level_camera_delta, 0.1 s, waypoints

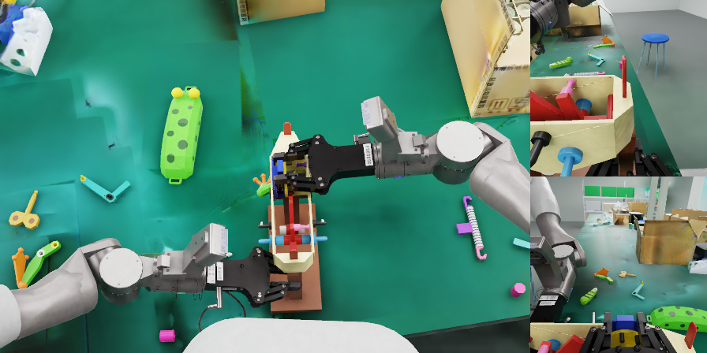R -23 815 459, -100 9 -3, -3 -2 100, 30. L -10 915 318, 97 26 2, 2 0 -100, 17. Camera 1010, -5 88 48, 100 6 0

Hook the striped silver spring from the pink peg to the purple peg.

R537486500500500501499 L500500500500499501488
